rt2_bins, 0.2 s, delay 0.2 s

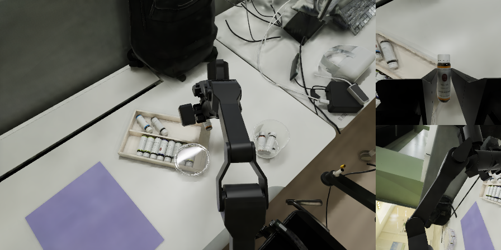R 458 -339 90, 37 -13 -92, -42 -91 -4, 19. Camera 155 2 772, 39 -34 -85, -66 -75 0

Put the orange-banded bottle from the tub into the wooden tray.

0 134 139 126 127 127 139 213
